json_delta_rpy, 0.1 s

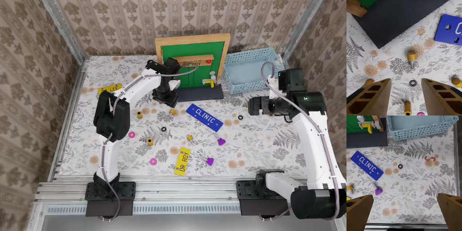R 250 -299 245, 49 1 -87, 3 -100 0, 93. L 367 78 103, 10 -7 -99, -47 -88 1, 45. Camera -181 22 950, 49 3 -87, 0 -100 -3

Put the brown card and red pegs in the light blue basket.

{"left": {"position": {"x": -0.7, "y": -1.7, "z": -3.2}, "rotation": {"roll": 0.2, "pitch": 0.3, "yaw": -0.1}, "grip": 0.47}}
